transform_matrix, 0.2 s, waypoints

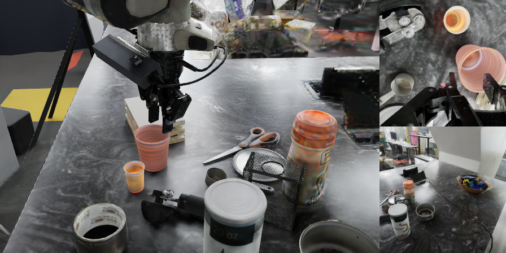R 439 334 123, -6 10 -99, -47 87 12, 40. Camera 353 -280 494, 20 83 -52, 97 -23 0
matrix: -0.880 -0.472 -0.057 0.439 -0.475 0.874 0.102 0.334 0.001 0.117 -0.993 0.123; gripper: 0.040

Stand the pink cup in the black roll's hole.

matrix: -0.880 -0.472 -0.057 0.439 -0.475 0.874 0.102 0.335 0.001 0.117 -0.993 0.109
